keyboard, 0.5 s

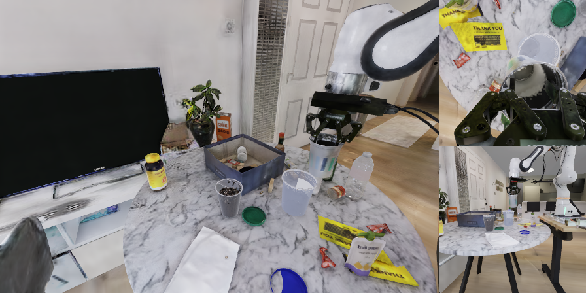R 319 260 502, -2 100 5, -84 -5 54, 53. Camera 529, -1 45 89, 100 3 0

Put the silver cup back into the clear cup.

> a25 w4
